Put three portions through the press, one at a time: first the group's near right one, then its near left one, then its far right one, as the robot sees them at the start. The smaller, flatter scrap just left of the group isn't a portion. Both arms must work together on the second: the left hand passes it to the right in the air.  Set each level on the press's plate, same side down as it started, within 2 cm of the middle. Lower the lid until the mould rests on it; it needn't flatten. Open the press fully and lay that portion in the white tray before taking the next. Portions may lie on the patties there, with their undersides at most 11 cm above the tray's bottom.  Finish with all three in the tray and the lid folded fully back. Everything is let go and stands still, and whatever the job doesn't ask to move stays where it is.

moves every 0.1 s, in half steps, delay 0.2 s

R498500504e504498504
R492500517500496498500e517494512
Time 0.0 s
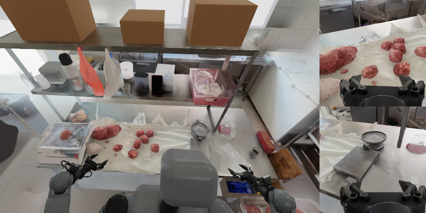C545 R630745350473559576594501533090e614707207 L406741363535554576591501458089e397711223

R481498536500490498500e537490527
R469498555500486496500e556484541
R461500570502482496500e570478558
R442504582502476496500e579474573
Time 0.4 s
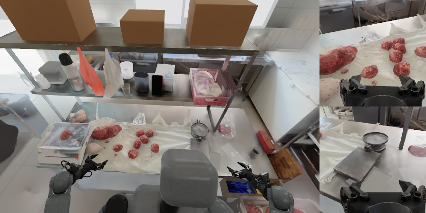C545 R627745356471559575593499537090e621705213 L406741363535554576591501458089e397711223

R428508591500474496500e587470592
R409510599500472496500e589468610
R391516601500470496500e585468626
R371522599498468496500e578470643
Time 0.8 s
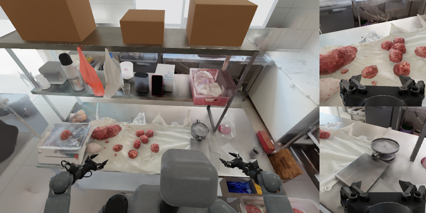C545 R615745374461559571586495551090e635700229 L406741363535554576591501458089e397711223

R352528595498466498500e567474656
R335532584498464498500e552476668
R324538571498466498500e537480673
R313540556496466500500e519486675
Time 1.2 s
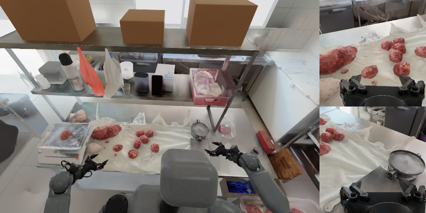C545 R589749393449560561573493568090e648695258 L406741363535554576591501458089e397711223

R307544539496466502500e503494675
R307544525496468502500e486498668
R314546506494472503500e471500660
R319540495496474502500e460506647
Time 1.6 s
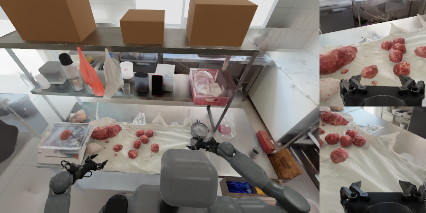C545 R553757403437561548558495582090e650693290 L406741363535554576591501458089e397711223

R333542480494474501500e454510631
R349536474494476503500e451512613
R373532472496482502500e451510593
R397528472496486502500e457510573
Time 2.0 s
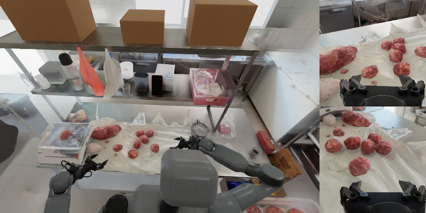C545 R520764402429560536544498590090e643694315 L406741363535554576591501458089e397711223

R423520473498488500500e467508553
R454514484498494500500e479506532
R481508492e491502513
R496504498
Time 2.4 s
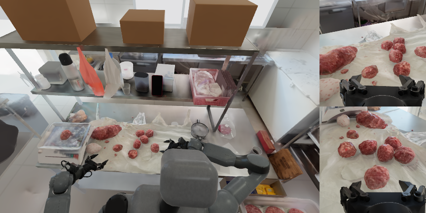C545 R506767398426560530538500593090e637696326 L406741363535554576591501458089e397711223

hold
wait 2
R483522510
R464540520
R471534507
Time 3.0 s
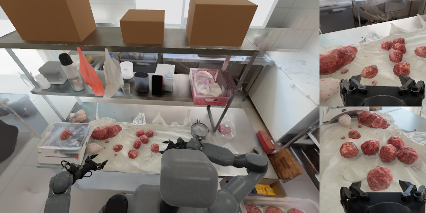C545 R504768398426560530537500593090e635696329 L406741363535554576591501458089e397711223

R472530505
R473530513
R471534511
R482520504
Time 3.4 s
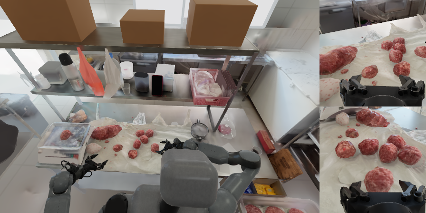C545 R498775401426560530538500593090e630699335 L406741363535554576591501458089e397711223

R486516503
R486516505
R484518506
R486516503
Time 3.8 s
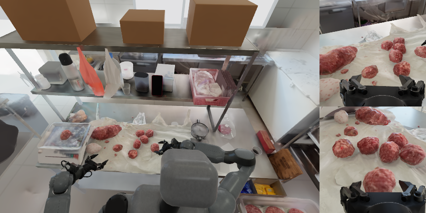C545 R494779402426560530538500593090e627702338 L406741363535554576591501458089e397711223

R490512503
R492510503
R492510503
R492510503
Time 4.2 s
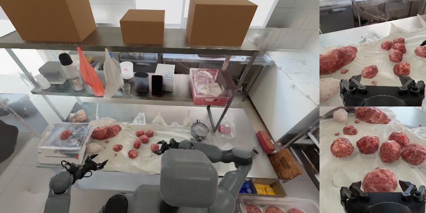C545 R492781403426560530537501593090e625703340 L406741363535554576591501458089e397711223

R492510501
R494508503
R498506500
hold
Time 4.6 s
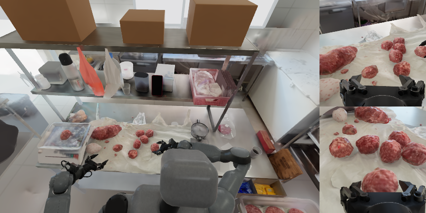C545 R491782404426560530537501593090e623704341 L406741363535554576591501458089e397711223

hold
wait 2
R500502500500500500460
R500500500500500500460
R500500500500500500471
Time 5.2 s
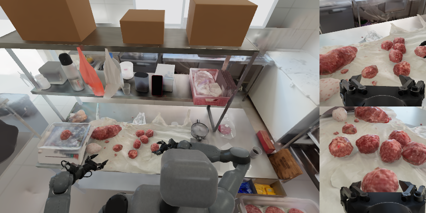C545 R491783404426560530537501593079e623704341 L406741363535554576591501458089e397711223

R500500500500500500486
R500500500500500500488
R500500500500500500488
R500500500500500500488
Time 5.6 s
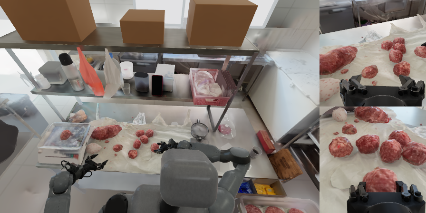C545 R491783404426560530537501593063e624703340 L406741363535554576591501458089e397711223

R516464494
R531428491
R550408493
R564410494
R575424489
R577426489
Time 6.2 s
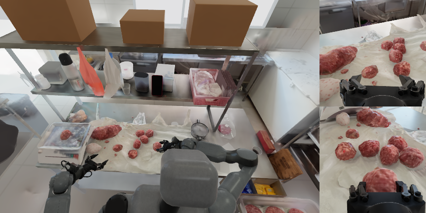C545 R500770400426561528537501593063e631697333 L406741363535554576591501458089e397711223

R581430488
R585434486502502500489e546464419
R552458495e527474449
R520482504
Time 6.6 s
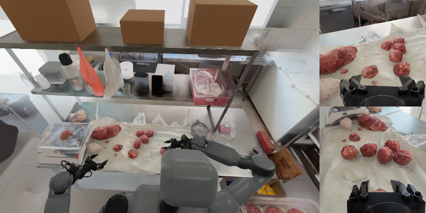C545 R515757396426561528536501593051e640692321 L406741363535554576591501458089e397711223

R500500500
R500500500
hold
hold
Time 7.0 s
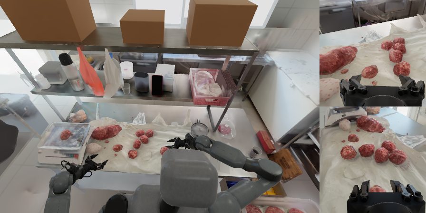C545 R517755397426561530537500593050e643689316 L406741363535554576591501458089e397711223

R511516491500500500539
R522534480500500500539
R518528482498500500528
R514524483498500500510
R515524485
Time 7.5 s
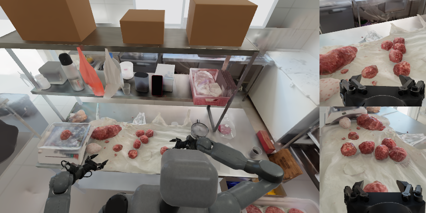C545 R520760395426561529537501593087e644690314 L406741363535554576591501458089e397711223

R518530482
R511516489
R507512491
R507512489
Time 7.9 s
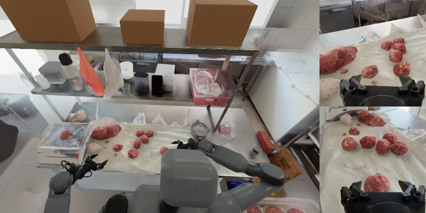C545 R523763393426561530537500593088e645691311 L406741363535554576591501458089e397711223

R509514489
R507512491
R505508491
R503508492
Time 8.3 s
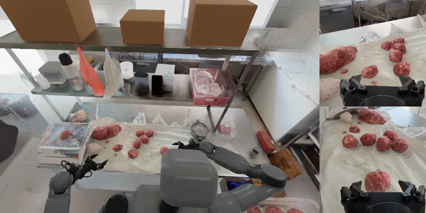C545 R524766391426561530537500593088e646692309 L406741363535554576591501458089e397711223

R503508494
R505508493
R503506494
R502504496
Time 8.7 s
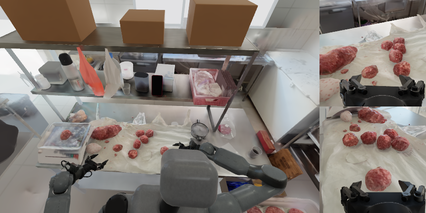C545 R525768390426561529537500593088e646692308 L406741363535554576591501458089e397711223

hold
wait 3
R480518506
R461538516
R455546514
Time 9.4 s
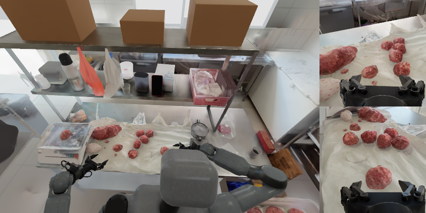C545 R525769391426560530538500593088e645693310 L406741363535554576591501458089e397711223

R459540512
R467532509
R480518506
R484516504
